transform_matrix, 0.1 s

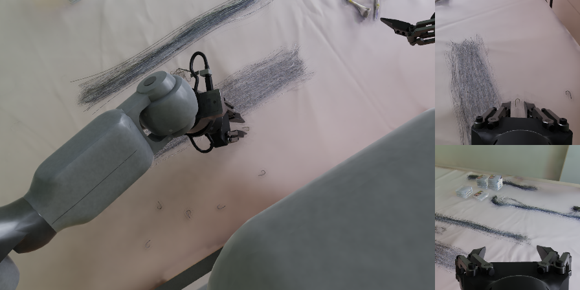R 299 -454 226, 76 29 -58, 37 -93 1, 89. L 281 -142 19, -19 -45 -87, -92 38 0, 25. Camera 116 17 1091, 15 -9 -98, -52 -85 0
right matrix: 0.537 0.366 0.760 0.299 0.222 -0.930 0.291 -0.454 0.814 0.012 -0.581 0.226; gripper: 0.089
left matrix: -0.334 -0.924 -0.185 0.281 -0.804 0.382 -0.455 -0.142 0.491 -0.003 -0.871 0.019; gripper: 0.025

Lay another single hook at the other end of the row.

left matrix: -0.332 -0.925 -0.186 0.279 -0.802 0.381 -0.461 -0.146 0.497 -0.004 -0.868 0.021; gripper: 0.026
